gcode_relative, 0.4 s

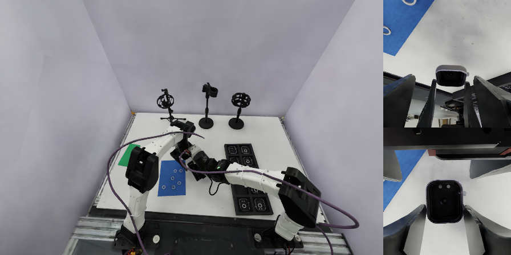R 285 28 83, 55 39 -74, 61 -79 4, 43. L 318 66 90, -11 -9 -99, 64 -77 -1, 70. Camera -77 43 832, 66 2 -75, 0 -100 -3

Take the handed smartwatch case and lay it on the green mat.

T1 G91 G1 X-1.8 Y0.0 Z-0.6 A-0.1 B0.1 C0.1 S0.0
T2 G91 G1 X-5.6 Y0.6 Z-3.7 A0.6 B0.8 C-0.4 S70.5
